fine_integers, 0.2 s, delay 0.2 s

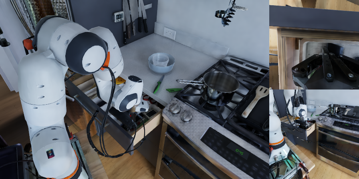R 342 130 -134, -18 -3 -98, -29 96 2, 0. Camera 77 -434 720, 37 65 -66, 87 -49 -1
34156,12954,-13399,4376,-29283,54,0

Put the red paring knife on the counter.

35777,12651,-11155,4341,-30270,860,2800
